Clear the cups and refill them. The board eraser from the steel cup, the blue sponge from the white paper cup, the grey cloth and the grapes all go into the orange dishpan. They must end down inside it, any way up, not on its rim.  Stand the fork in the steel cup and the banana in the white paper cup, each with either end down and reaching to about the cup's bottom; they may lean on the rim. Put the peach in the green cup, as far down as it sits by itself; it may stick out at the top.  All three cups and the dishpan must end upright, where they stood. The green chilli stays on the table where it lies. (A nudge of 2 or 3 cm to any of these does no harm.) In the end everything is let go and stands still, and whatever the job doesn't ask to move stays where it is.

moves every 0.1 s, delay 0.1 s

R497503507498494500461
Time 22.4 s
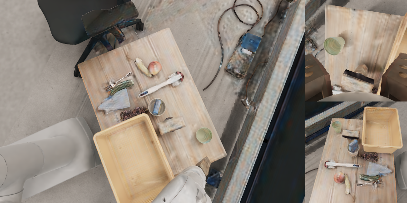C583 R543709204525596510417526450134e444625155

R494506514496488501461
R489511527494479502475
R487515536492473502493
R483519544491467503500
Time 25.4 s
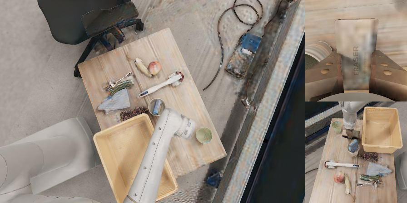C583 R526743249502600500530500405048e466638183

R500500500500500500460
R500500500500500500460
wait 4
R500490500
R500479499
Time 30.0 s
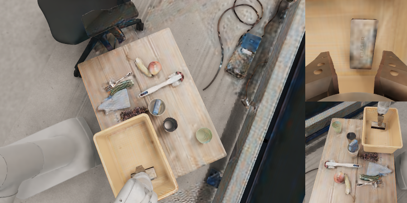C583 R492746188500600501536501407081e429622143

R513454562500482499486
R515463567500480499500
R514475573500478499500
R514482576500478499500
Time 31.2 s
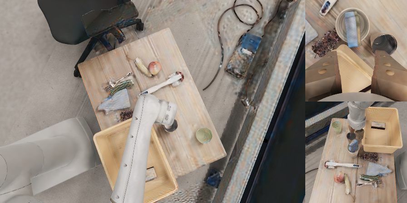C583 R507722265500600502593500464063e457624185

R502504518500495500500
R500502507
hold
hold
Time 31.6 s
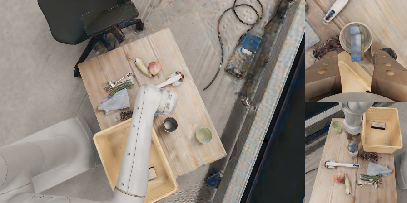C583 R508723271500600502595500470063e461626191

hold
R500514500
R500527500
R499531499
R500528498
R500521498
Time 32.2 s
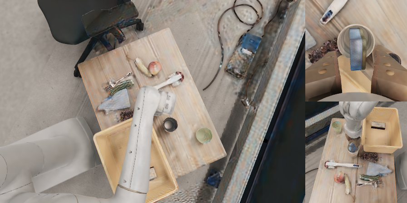C583 R508732272501600502596500470063e463629191

R499515499
R500507499499500500460
R500503499499500500460
R500501500500500500460
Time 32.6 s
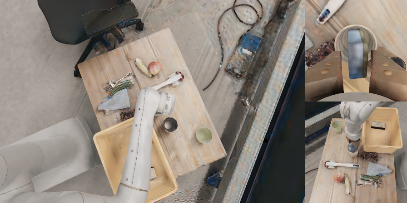C583 R508737271501600502596500470039e464632192

R500501500500500501471
R500501499500500501482
R500501499500500500483
R500500499500500500483
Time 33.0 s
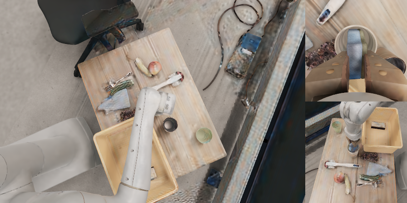C583 R508737271500600502596500471018e464632192

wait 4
R500491500
R500482500
R501475501
R500473502
R500468502
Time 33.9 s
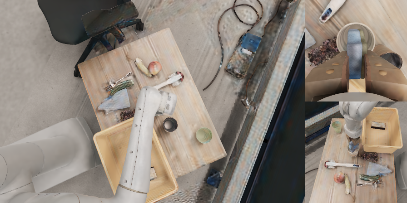C583 R508731271500600501595501470019e462629191

R500463502
R500449502
R500437503e480469504
R498436495501503499490e475465499
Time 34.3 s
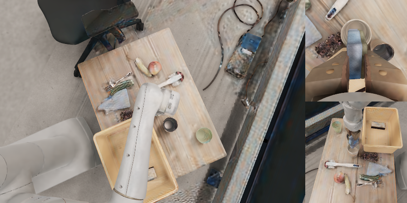C583 R508715270499600501595502470019e458622190

R496441486500506498490
R490468466500512498490
R485491451500517499490
R482510437500520499490
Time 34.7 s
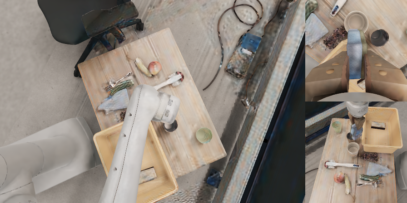C583 R504698262500600502591501458019e448612184

R481517434500522499490e461481459
R480521431499522500490e460483462
R481520431499522499490
R480521432500522499490
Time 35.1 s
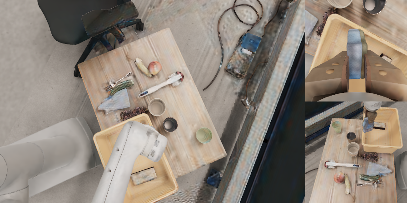C583 R496706236501600502574501432019e434606169

R479521432500522500490
R480528435500521500490
R481534439500520500490
R486547454499515500490
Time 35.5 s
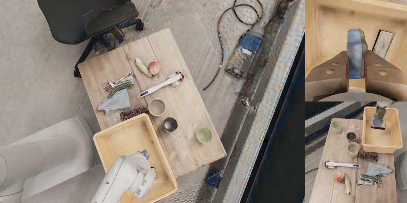C583 R488717210501600502550501413019e421604157

R490558469499510500490
R493557487500504501490
R495550494
R497537500
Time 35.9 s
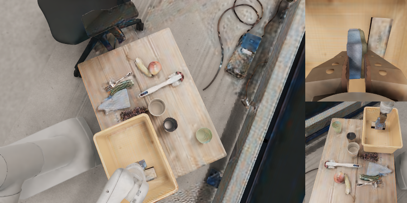C583 R486737199503600501538500408019e423608152

R497528502
R499519502
R499514501
R500507501500499501531
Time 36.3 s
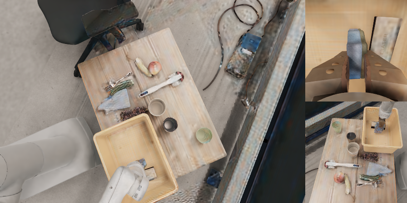C583 R485747199502600501538500408019e429613152

R499503501500499500531
R500501502500500500524
R500500502500500500506
hold
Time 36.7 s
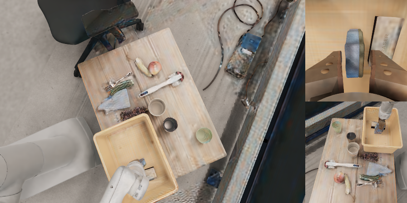C583 R485749199502600501538500408048e430613152

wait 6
R499486501
R499471502
R497450510
R491438517
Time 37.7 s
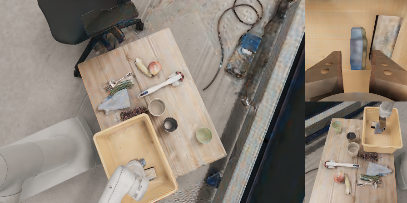C583 R483741200500600501539501408048e427610153

R484442533500502498540
R477451544500503498540
R469468556500501499540
R467480560500501499534
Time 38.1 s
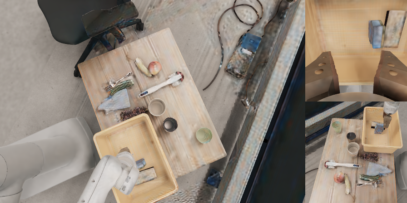C583 R475721215501600501534501406087e417601158

R464493563500500499521
R464500563500501499508
R464507564
R464512564500500499500
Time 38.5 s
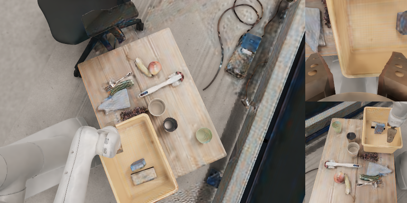C583 R461719239501600501529500404114e422599168

R463522562
R464530560500499501500e550522549
R467542552e553529553
R470552545500499501500
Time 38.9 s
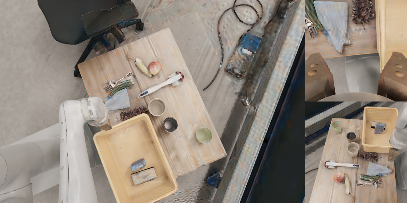C583 R448728263503600501526500403114e438605185

R478554531
R484553519
R491545508
R494536503
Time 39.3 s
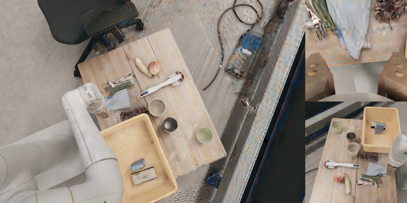C583 R441748275503600501526501403114e454616203

R498520500
R499507499
hold
hold
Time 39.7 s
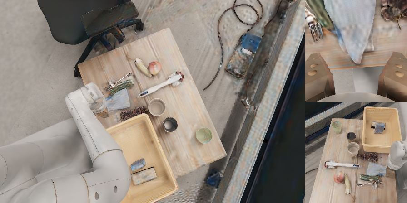C583 R440754275502600501526500404114e459621208

R501516499
R501530499
R498534498
R497531499
R498523499
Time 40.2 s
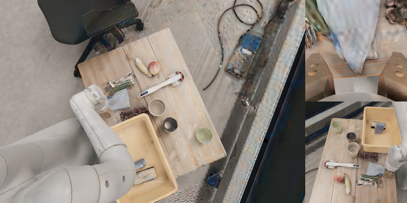C583 R441764275503600501526501403114e462627212

R498516499
R499507499500501501460
R499503499500501501460
R500501499500500500460
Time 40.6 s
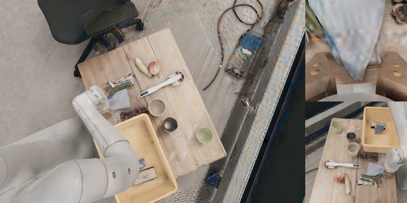C583 R440769275502600501526500404092e465631215

R501501500500500500460
R501501499500500500460
R501501499500500500460
R500501499500500500460
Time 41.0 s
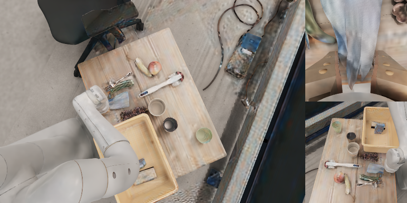C583 R440770275502600501526501403050e465631215

R500500500500500500460
R500500499500500500471
R500500499500500500476
R500500500500500500477
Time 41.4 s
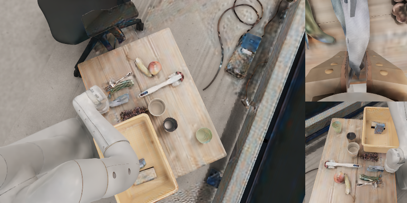C583 R440770275502600501526501403025e465631215

R500500500500500500477
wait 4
R501489499
R503479498
R508458495
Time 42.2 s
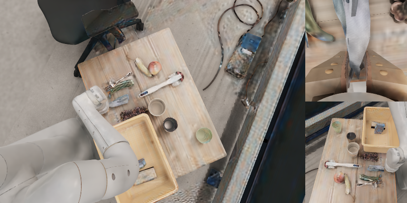C583 R440768274501600500526500404024e463628213

R512443491
R520434482501499498490
R524432473501498498490
R529437463501498498490
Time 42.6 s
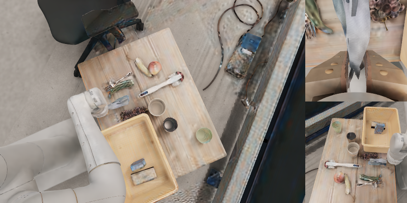C583 R444747268500600500530500405024e452615198

R531442457501498498490
R533451448501498498490
R534457444501498498490
R531480442500499499490
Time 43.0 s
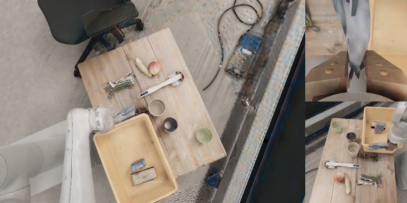C583 R455726250500600501538501407024e433603176

R528500444500499499490
R518532454500498500490
R510556464500499500490
R500568477
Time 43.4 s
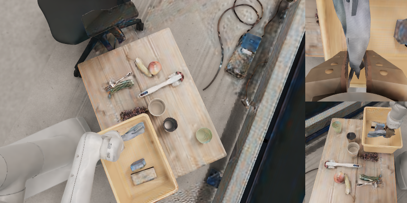C583 R465730231503600501541500409024e425603165

R496570486e544537498
R493562494500498502490e543538502
R491555497
R494540499
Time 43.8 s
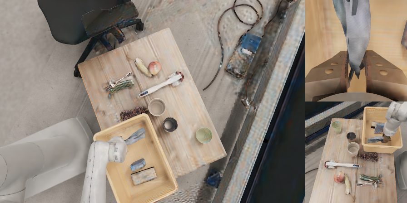C583 R465756225502600501542500409024e440615164

R494529501
R496519502
R497514502
R499507502500500500540
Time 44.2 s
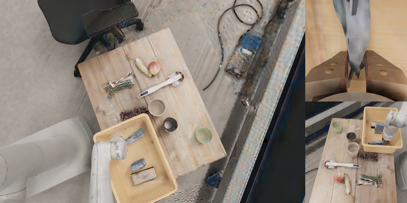C583 R463767224501600501542500409024e448622166

R499502501500500500540
R500500501500500500540
R500500501500500500532
R500500501500500500518
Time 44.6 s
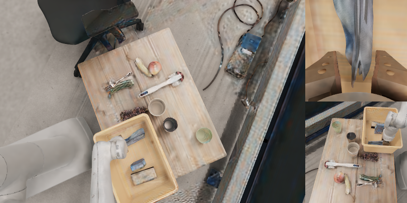C583 R463768224501600501542500409070e449623166

R500500501500500500507
hold
hold
hold
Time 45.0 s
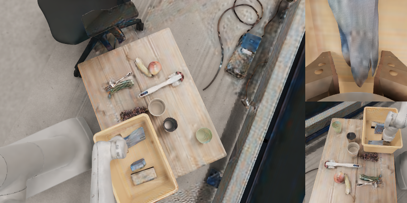C583 R463768225501600501542500409082e448623166

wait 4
R500486500
R500473500
R503452500
R504439500
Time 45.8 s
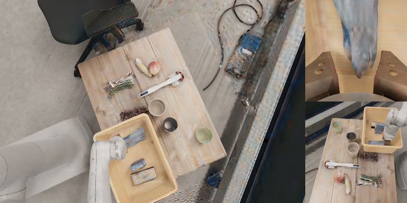C583 R462761225500600501543501409082e444618165

R506431501500500497488
R506429502500501497488
R508434516499501498493
R510441529497501498500
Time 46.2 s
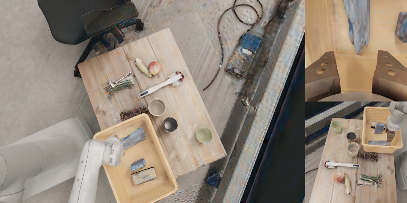C583 R462736226500600500542500409071e428606163

R511460550496500498500
R513476563495500498500
R512488571494499499500
R511494572493499500500
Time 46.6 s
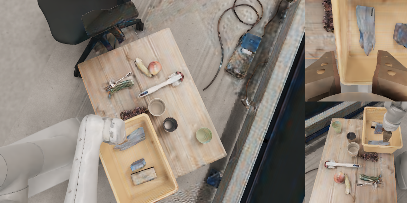C583 R468720244503600492539492408071e433604175

R509507568494498500500
R508518563495498500500
R504538543496499500500
R501554528
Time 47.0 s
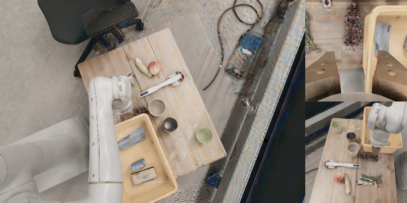C583 R473724269504599484538484409071e451612197

R499556511
R498552502
R498541498
R498532497
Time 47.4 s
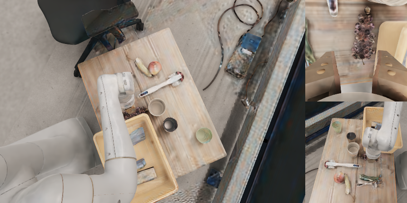C583 R474744274504599484538483409071e460622207

R499517498
R499506499
hold
hold
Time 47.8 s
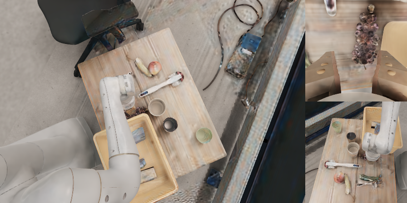C583 R473750273503599483539483409071e463626209

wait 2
R503510492
R505520485
R506528480
R506530480
R503527485
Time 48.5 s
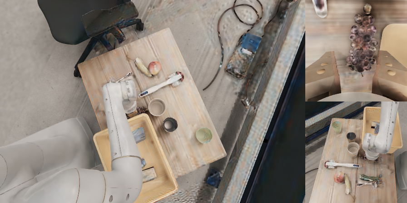C583 R475759268504599484539483409071e465629208

R501523491
R500516495
R499511496
R500505498499500500460
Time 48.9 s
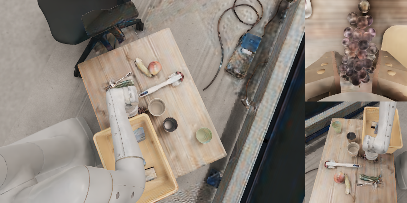C583 R476767265504599483539483409071e467633208

R500502499499500500460
R499501501500500500460
R499501500500500500460
R499500500500500501460
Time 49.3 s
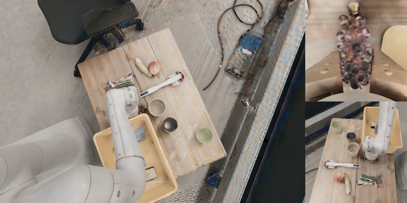C583 R476768265504598483539482409052e468634208

R499500500500500501460
hold
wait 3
R499495502
R498489504
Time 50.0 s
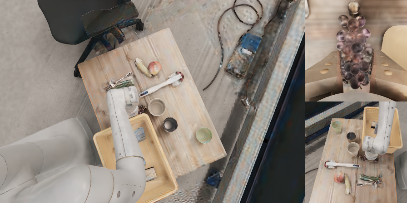C583 R476767265503598483539483409052e468634208

R498478508
R499469512
R499468514
R499470513
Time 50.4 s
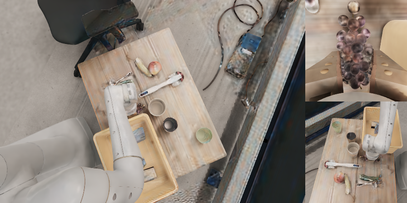C583 R474760267502598482538483409052e466630208

R501481508
R502491504
R502496501
R502496501
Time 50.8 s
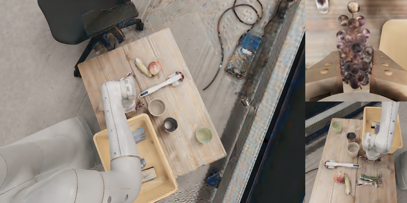C583 R473755269502598482539483409052e464627208

R502497501
R502497501
R501498501
R501498501
hold
